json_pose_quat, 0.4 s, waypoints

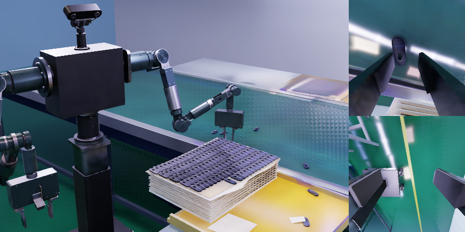R 480 -424 140, 2 0 -100, -1 -100 0, 80. L 248 733 40, 2 0 -100, 86 52 2, 36. Base. Camera 1656 -806 919, -73 60 -34, 63 77 0
{"right": {"position": [0.480, -0.424, 0.140], "rotation": [0.001, 1.000, -0.006, 0.008], "gripper": 0.080}, "left": {"position": [0.248, 0.733, 0.040], "rotation": [0.010, 0.492, 0.871, 0.006], "gripper": 0.036}, "base": [0.000, 0.000, 0.000]}

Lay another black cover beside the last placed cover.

{"right": {"position": [0.481, -0.423, 0.140], "rotation": [0.002, 1.000, -0.007, 0.008]}, "left": {"position": [0.232, 0.729, 0.028], "rotation": [0.003, 0.476, 0.880, 0.002], "gripper": 0.035}}
